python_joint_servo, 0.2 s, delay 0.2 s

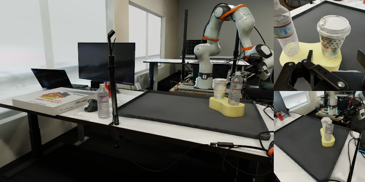R joints 51 15 5 -133 -64 102 -29, 414 220 179, 56 -71 -42, -79 -62 0, 88. Camera 1816 165 409, -88 -41 -23, -42 91 0
arm.servo_j([0.887, 0.264, 0.083, -2.316, -1.112, 1.773, -0.508])
arm.gripper.move(0.088)

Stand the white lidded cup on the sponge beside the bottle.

arm.servo_j([0.884, 0.275, 0.088, -2.308, -1.112, 1.771, -0.505])
